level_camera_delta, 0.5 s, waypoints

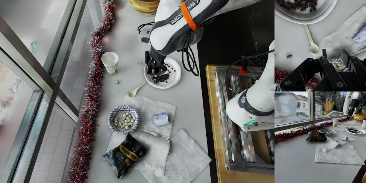R 71 687 444, -15 96 -23, 51 -13 -85, 36. Camera 851, 0 89 46, 100 0 0

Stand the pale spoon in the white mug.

R455619527504468518501
